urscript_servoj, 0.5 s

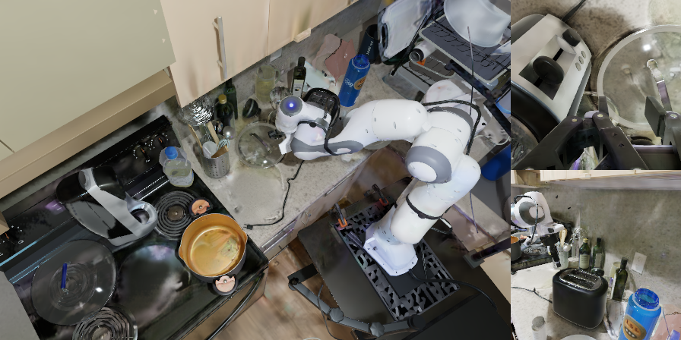R joints 29 0 -5 -133 -24 140 49, 512 190 130, 24 -16 -96, 17 98 -12, 41. Camera -120 665 1344, 40 -22 -89, -47 -88 1
servoj([0.5079, -0.0048, -0.0800, -2.3227, -0.4103, 2.4434, 0.8569])
rq_move(135)

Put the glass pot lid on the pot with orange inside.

servoj([0.5063, 0.2181, -0.0611, -2.0711, -0.2548, 2.3987, 0.4836])
rq_move(133)
